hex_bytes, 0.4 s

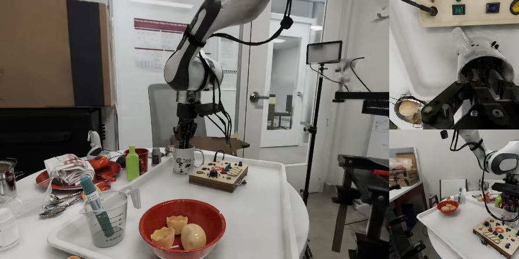R -36 209 775, -8 99 7, -50 2 -86, 20. Camera 306, 0 18 98, 100 -2 0

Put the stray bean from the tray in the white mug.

81E8094867F480380F455
